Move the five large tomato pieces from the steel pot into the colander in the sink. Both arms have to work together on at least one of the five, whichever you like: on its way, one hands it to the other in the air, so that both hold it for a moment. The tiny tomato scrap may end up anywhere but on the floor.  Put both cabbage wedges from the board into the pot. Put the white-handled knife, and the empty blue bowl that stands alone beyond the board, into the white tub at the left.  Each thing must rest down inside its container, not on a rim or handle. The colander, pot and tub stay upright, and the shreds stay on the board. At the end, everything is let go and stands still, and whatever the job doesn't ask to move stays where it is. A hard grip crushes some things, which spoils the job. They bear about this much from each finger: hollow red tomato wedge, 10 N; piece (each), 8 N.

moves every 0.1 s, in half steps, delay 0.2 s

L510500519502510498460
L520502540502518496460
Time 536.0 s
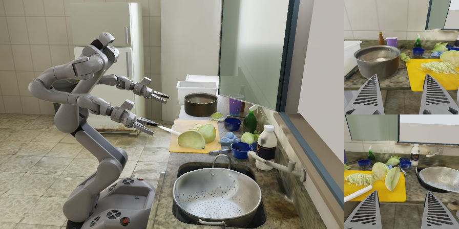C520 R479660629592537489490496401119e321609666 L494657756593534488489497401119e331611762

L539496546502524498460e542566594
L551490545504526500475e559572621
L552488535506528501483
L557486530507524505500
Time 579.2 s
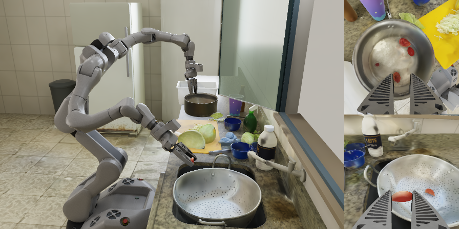C520 R528675563572563472467496406053e393642603 L540658790511598483438493422044e456544811

R498516458509520511500e544480479 L486558516517494504500
R500502464503512506500 L489536507508498503500
R501500474502510504500 L490530501506498503500
R500506478505510506500 L494530499506498503500e516496482
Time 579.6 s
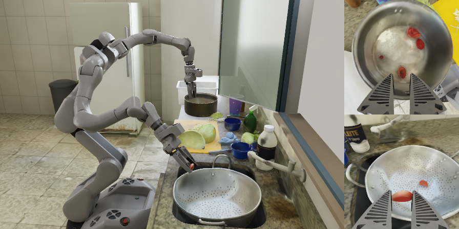C520 R527679557564570468456499410053e402641602 L539666794510599493442500419044e459546809

R498510480505510508500e513476474 L492532499506498503500e518496480
R498506484505508506500e503472468 L504518500
R497498470500510504500 L504514498502500500500
R498502480500508504500 L498518498502498502500
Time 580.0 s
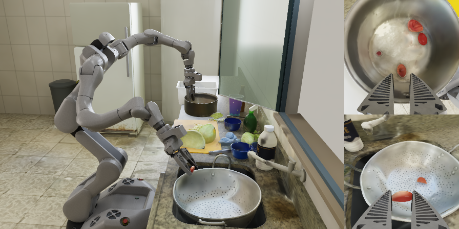C520 R526681553558574467451500413053e406638599 L538672795509600497443503418044e462546807

R501500486502506502500e500482482 L498516498
R499502490e494478477 L496514498502498500500e509492485
R496500480500506502500 L496514498504498500500e508488483
R497506488502506504500 L510502497
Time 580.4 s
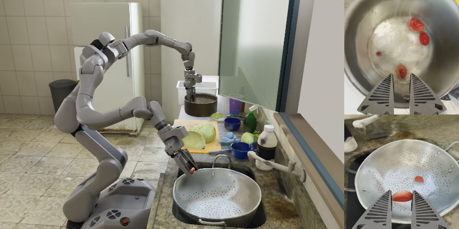C520 R526681551556575466448500414053e406635596 L536676795507600499444503417044e463547806

R499500490e500484484 L506502495
R500498496e492484485 L500504496
R497498490 L500502496
R498502498 L500502496
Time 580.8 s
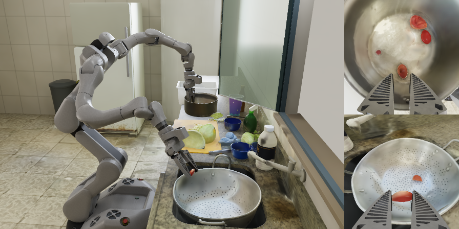C520 R526682550554577465446500416053e406633594 L538675795509600501444505417044e464545805

L500502496
L500504496
L500502496
hold
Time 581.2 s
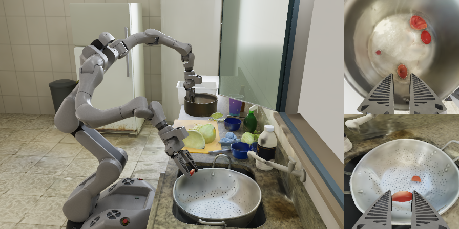C520 R526682550554577465446500416053e406632594 L538676795509600500444505417044e464546804

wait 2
L502518500496506504500
L506534499493510507500
L508526503494506505500
L504522502
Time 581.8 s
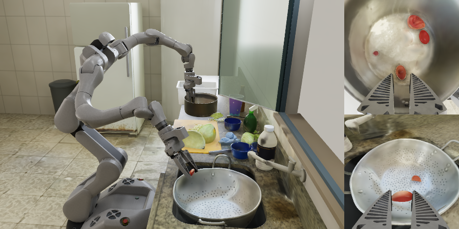C520 R526682550554577465446500416053e405632594 L538679794506600497441501419044e466547803

L502522504
L502522504
L504516502
L504512500
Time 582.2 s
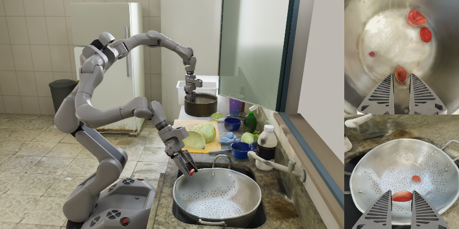C520 R526682550554577465446500416053e405632594 L538683794505600496440500420044e468549802

L504510500
L504510500
L504510502
L504510502
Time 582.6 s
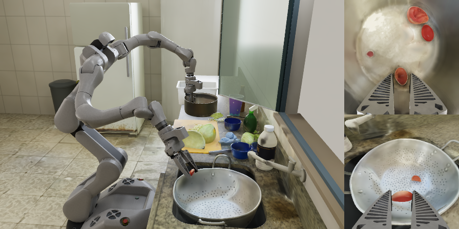C520 R526682550554577465446500416053e405632594 L538686794505600496440500420044e468551802

L504506500
hold
L504498500
L504498500
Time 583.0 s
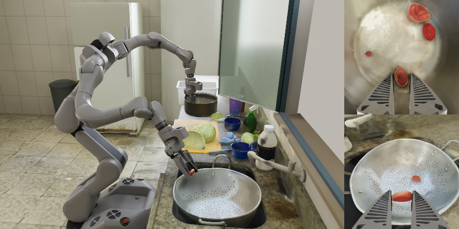C520 R526682550554577465446500416053e405632594 L538688794505600496440500420044e469552802

L504498500
hold
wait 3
L500500500500500500482
L500500500500500500482
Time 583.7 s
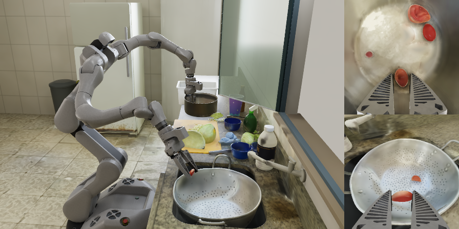C520 R526682550554577465446500416053e405632594 L538688794505600496441500420039e469552802

L500500500500500500492
hold
hold
hold
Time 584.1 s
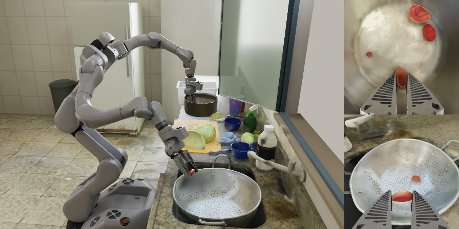C520 R526682550554577465446500416053e406633594 L538688794505600496441500420026e469551802

R520520496 L502484500
R539538492500498502500 L504468500
R557538486 L506456499498502500500
R565532483502498498500 L506454501
R565532485 L506452501498502500500
